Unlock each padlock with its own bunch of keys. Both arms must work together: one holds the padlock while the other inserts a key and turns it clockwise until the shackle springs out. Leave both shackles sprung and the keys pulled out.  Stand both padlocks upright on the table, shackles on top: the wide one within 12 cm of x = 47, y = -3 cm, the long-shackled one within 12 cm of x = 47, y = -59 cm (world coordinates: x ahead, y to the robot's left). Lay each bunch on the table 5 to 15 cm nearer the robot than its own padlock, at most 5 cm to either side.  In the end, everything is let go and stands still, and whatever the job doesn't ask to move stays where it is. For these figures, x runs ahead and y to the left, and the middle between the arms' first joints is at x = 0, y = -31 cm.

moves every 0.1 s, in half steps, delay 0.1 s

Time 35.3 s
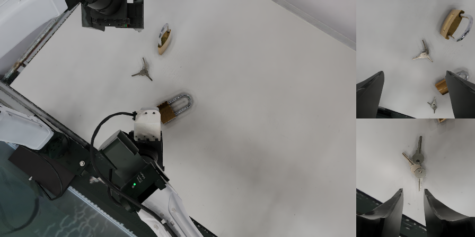C579 R480676259499588548600501501025 L464645334508591540600495492082

R512512489 L504486517520516508500
R511510488 L505490518516512506500
R511508488 L506492520513508505500
R511508488 L506494520512506504500
R513508487 L506494520511506502500
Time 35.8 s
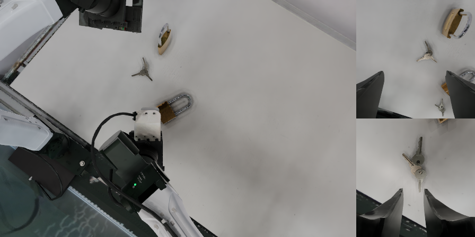C579 R480676259498587549600501501025 L464643334508589545599498486082

R513508487 L506494515508504502500
R509506489 L505498511506502501500
R503498493 L503500505
R498494497
R499494498
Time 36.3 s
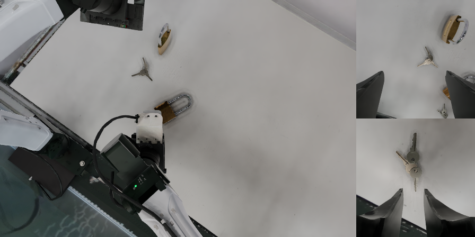C579 R482678258501587549600499499025 L465642336509587549599499483082

R502494499
R500494500
R500492500
R500494500
hold
hold
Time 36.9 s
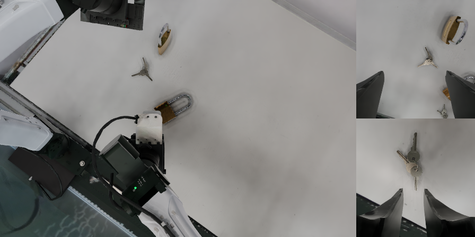C579 R482677258501587549600499499025 L465642336509587549599500483082

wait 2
R502514499
R502524496497502499500
R502534496
R499538498
R498538501
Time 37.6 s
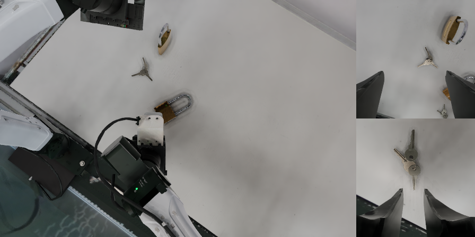C579 R483679257502587549600499499025 L465642336509587549599500483082

R497538502
R495538503
R495540503
R497540502
R500544500
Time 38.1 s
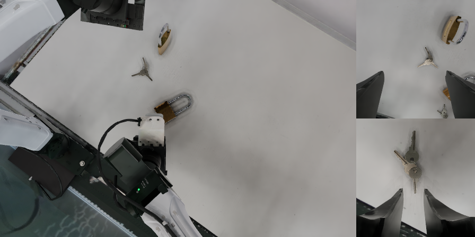C579 R482681258500586550600500499025 L465643336508587549599500483082

R501546497
R501544497
R500540500
R500534500
R500530500
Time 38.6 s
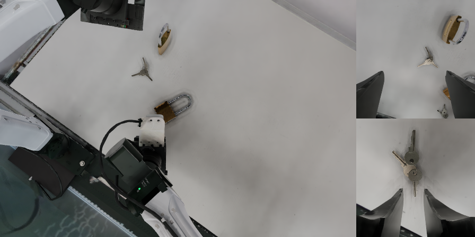C579 R482683258500586550600500498025 L465643336508587548599500483082

R499530498
R501530497
R501526497
R502516499
R500504500
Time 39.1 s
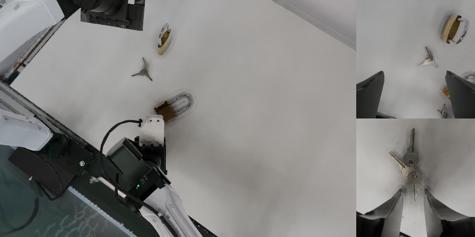C579 R482687257502587549600499498025 L465643336508587548599500483082

hold
hold
R498500501501500502494 L510500490499510496494
R498500501501500502494 L524498481500522490494
R498500501501500502488 L534498472501532484488
R500500500500500500489 L545490469505540482488
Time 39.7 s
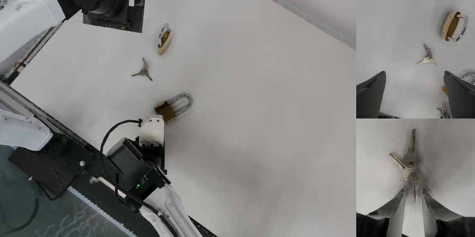C579 R482687258502587549600499498019 L466645334511588545598498481076

R501486497500500500490 L551478472510544476488
R501472497500500500493 L554472475512544475488
R503450501500500500495 L554476475512546475488
R504430502498500501495 L554476475512546475488
R509402513502498499495 L555478474511546473488
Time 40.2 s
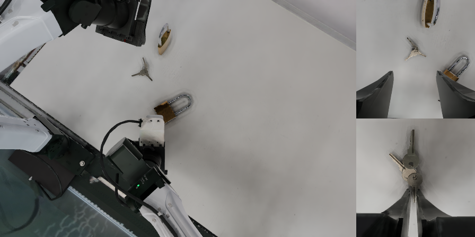C579 R483687257503588548600498498006 L472646328528587540591489461054

R513378525506496501495 L554476473511546473488
R510392525507496503504 L544474482511536478488
R524406525510488493500 L545474481511536478488
R537424523512480482500 L547474480513538477488
R546434524517472472500 L550476473512542475489
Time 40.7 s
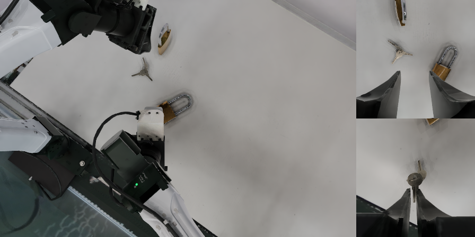C579 R483675260503587549600497500006 L479646323544584533580480444033

R550430534526468468500 L553474471512546472493
R553428542531464464500 L555472470511548470500
R555434542533462463500 L557472470513548469500
R558442543533462460500 L558470468513548469500
R558444545533462460500 L557470466513548469500
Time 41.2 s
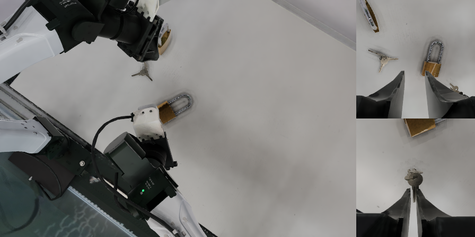C579 R491670263508581558596478518006 L486646317558578521564472429025

R554442548536462461500 L557470466512548468500
R549436551537462462500 L557470466512548468500
R548432552538462464500 L556474464510550469500
R546430553538462464500 L556474464510550469500
R546430553540462463500 L556480464509550470500
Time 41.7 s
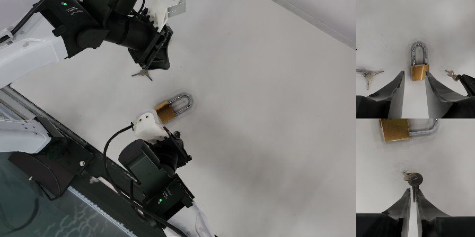C579 R500668267510571570582454535006 L493644311571570507542466416025

R543430553540462463500 L556486464509548470500
R541428552540462463500 L556486462509548470500
R539426553541462465500 L555484460509550470500
R538422552541460465500 L555482460509550470500
R535422551541458467500 L553480461509550470500
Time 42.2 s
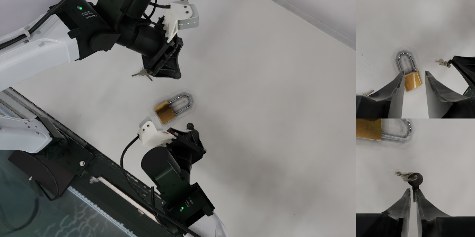C579 R510665272508558581560432543006 L501645305578561489517462409025

R531422552541456467500 L553476461509548467500
R525422551541454467500 L554470463510548464500
R509428542533464477500 L545464477510538469500
R505426540532466480500 L543462478510536469500
R502426538534468482500 L541460482510534469500
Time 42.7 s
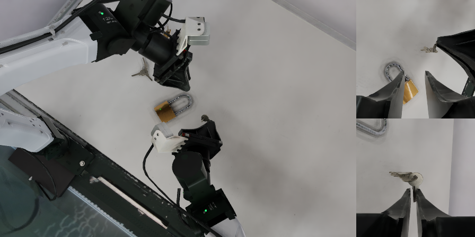C579 R519662278501547588536417543006 L507647299579554472494460408025

R508432533532468483500 L541460479510534469500
R507440524527476486500 L535464483509528474500
R500438524526476489500 L530466484507526475500
R496438522526478492500 L529464485507524475500
R501440523526478492500 L530466484507524475500
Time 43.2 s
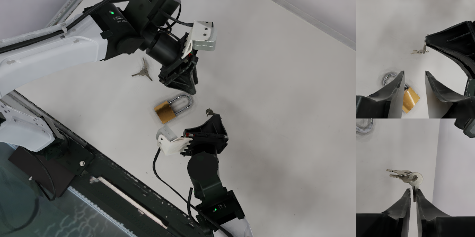C579 R521659281495540591522411540006 L511646296579549463481462410025

R507442522525478490500 L530468484507524475500
R505442521525478490500 L530468484507524475500
R500444517523480491500 L527468486507522478500
R493446515521484495500 L523466491507518478500
R492448513519488499500 L520466494506514481500
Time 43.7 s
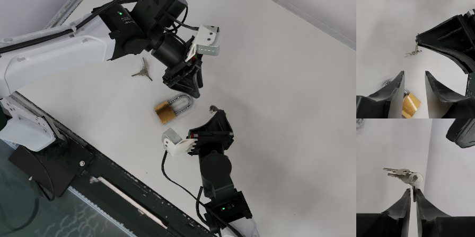C579 R524657283490536593513408537006 L513646294578546457472463411025

R491452511517490500500 L515468494506512484500
R494454509516492501500 L514470495506512484500
R496456508516492501500 L514470495506512484500
R496456508516494501500 L513472494504510485500
R496460508514494503500 L511476495504508488500
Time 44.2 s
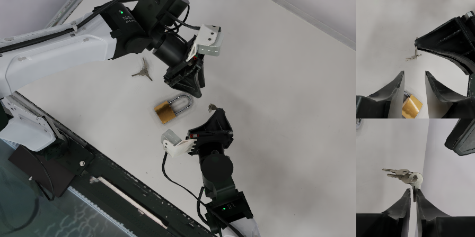C579 R523656284487534593511407535006 L514645294578544455469465412025

R496468505511496502500 L508484497503506491500
R498484504 L504490499503504493500
R499496503 L503494501
hold
R502504499
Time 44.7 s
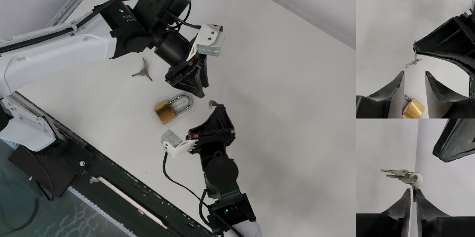C579 R522651285484528595511405530006 L516642293578541453464468413025

R502506499
R502506499
R502506499
R502504499
R502504499
R502504499
R500504500
R502504499
R500504500
R500504500
R502504499
R500504500
R500504500
R500504500 L510508490
L519514485
L522516483
L520524484
L515530490497496507500
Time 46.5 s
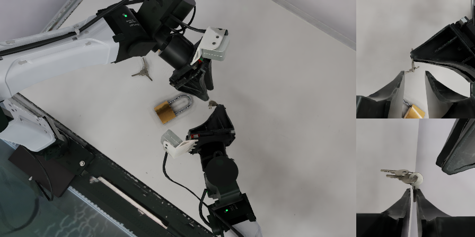C579 R522651285484528595511405530006 L518641290578539452461470413025

L513536491496494508500
L508536494496494508500
L505536494496496508500
L507536495497496507500
L505534497497496507500
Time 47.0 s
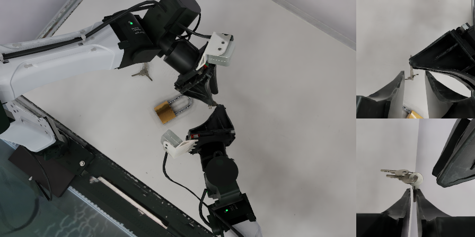C579 R522651285484528595511405530006 L521642289579539452462470413025

L505536494498496508500
L507536493498496508500
L505534497497496507500
L502534499496496508500
L498530501496496508500
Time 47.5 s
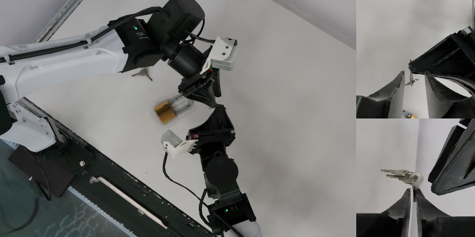C579 R522651285484528595511405530006 L523643287579539452461471413025

L497528502497496507500
L497528502497496507500
L497528502497496507500
L496524501497496507500
L497516502499498506500
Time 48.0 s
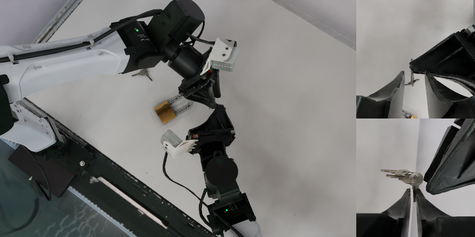C579 R522651285484529595511405530006 L523646287579540453463469412025

L498506501
hold
hold
hold
L499500498500500500476
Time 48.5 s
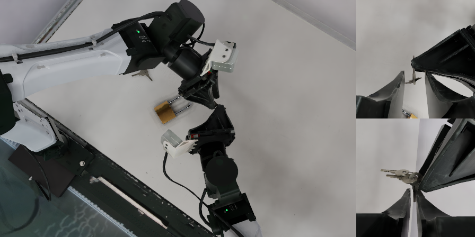C579 R522651285484529595511405531006 L522647287578541453464468412025

L499500498500500500476
L499500498500500500486
hold
hold
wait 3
R503494493500500500540
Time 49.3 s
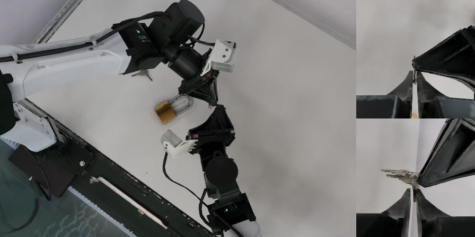C579 R522651285484529595511405531006 L523647288579541454465468412002

R503488486500500500540
R505474468500500500540
R508458448500500500539
R509452446493500505535 L484486519499494498499
R502464450486498507521 L466478538499488498499
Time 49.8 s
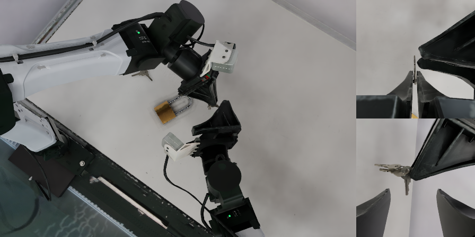C579 R523646282484527595511405529070 L522648287578541454465468412002

R490506478467492513500 L448470552499480498499
R479532505456488518500 L439456563501476497499
R471544525451486524500 L438450562502476496499
R470556530447484529500 L441454560501478497499
R469568529443484530500 L439464559500478500499
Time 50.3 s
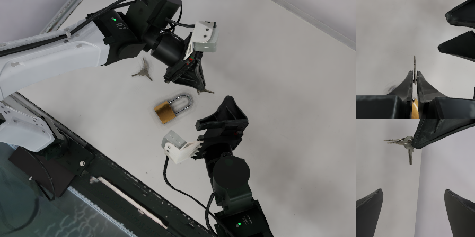C579 R522643282479539590518411542081 L514643297584541464476469408002

R466566525442482532500 L437470557498478501499
R462560526443482534500 L436470556498480501499
R461556524443480534500 L435466554500480500499
R460554520443480534500 L437464553502482499499
R460554515443480534500 L438458555502482496499
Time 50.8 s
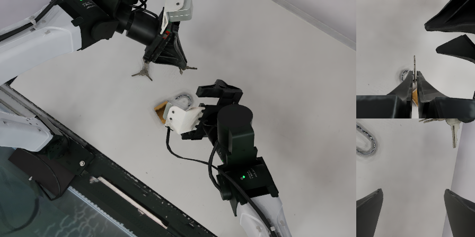C579 R518652293465558574527431567081 L503639309588542478492467406002

R460554513443480534500 L441454555504482495499
R459552511442482535500 L442448557505482494499
R461552510442482535500 L443442558508482494499
R460550505440482536500 L446440559508482494499
R461548503440480536500 L462450540508490494499
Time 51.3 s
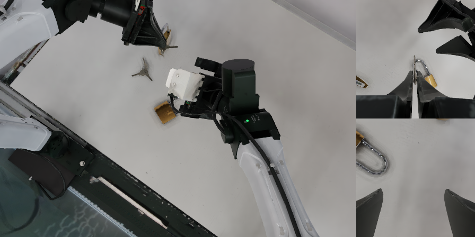C579 R513660303450569553530457585081 L491635321590543491507465407002

R461546500440480536500 L479460519507498495499
R469534483452484528500 L492470503507504495499
R470532474455486526500 L497472499507504495499
R473528468458488524500 L498472501508504494499
R472522480464488525500 L498472504508502494499
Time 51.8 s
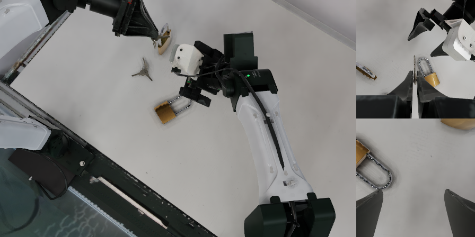C579 R509667309437571532528482594081 L488633324590543495511465407002

R480528478469490521500 L498474504508502494499
R486528469472492516500 L498480504507502495499
R487522467479494515500 L497488502
R486514473485494513500
R486510480489494512500
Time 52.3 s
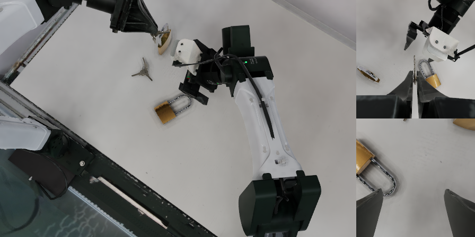C579 R507672309433570522527495596081 L488629325591541495509468405002

R488514482488494511500
R488514482488494511500
R490510482490494510500
R489502481491494511500
R489496481492496510500
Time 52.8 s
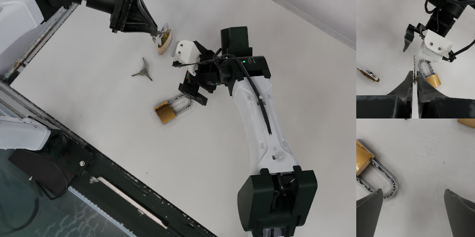C579 R507675309432570521526497596081 L488629324591541495509468405002

R489496481492496510500
R490496482492496510500
R492496481492496510500
R494498485495496506500
R498500489
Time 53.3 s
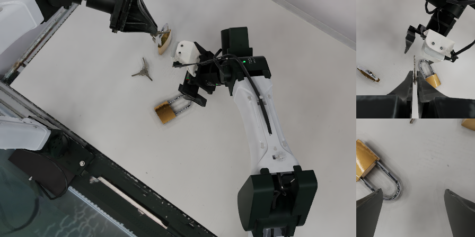C579 R506675308429568518525500597081 L488629324591541495509468405002

R499500496
R501502497
hold
hold
hold
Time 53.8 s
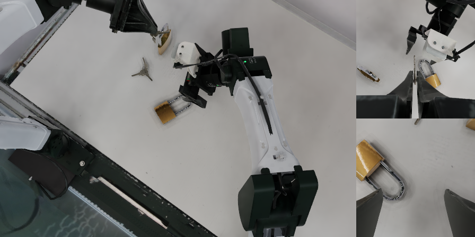C579 R505674307428567517524502597081 L488629324591541495509468405002

R499522503500504500500
R495542503500506500500
R495552503499506498500
R494548509502506499500
R496536512504506499500
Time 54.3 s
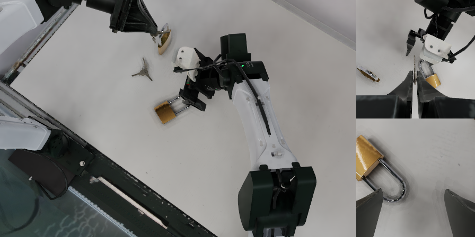C579 R505679306428568516525503597081 L488629324591541495509468405002

R500538510502506499500
R509536496
R517528489
R527522472
R538504467
